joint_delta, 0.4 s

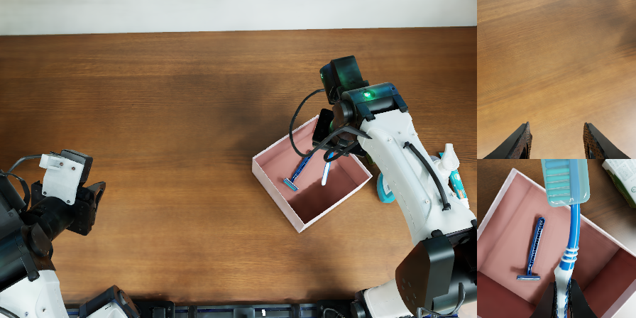R joints 14 94 82 -67 7 34, 335 -190 172, 22 -6 -97, -34 -94 -2, 8. L joints 31 48 55 -62 35 40, 224 272 250, 70 -24 -68, -32 -95 0, 35. Camera -1 7 920, 37 0 -93, -1 -100 -1

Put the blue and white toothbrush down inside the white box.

R579463402541497503492 L500500500500500500501
